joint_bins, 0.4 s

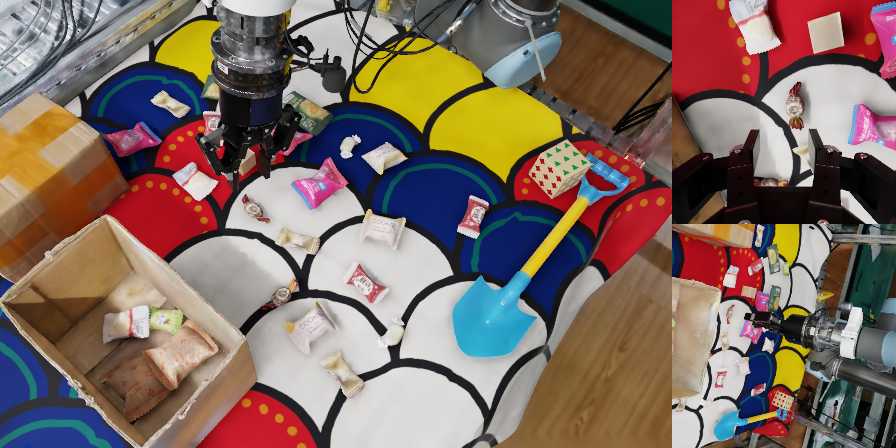R joints -19 -97 114 -117 -85 91, 495 -16 100, 20 3 -98, -94 29 -18, 45. Camera 784 327 744, -41 -28 -87, -62 79 4

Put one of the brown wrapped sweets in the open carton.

135 147 121 134 119 133 131
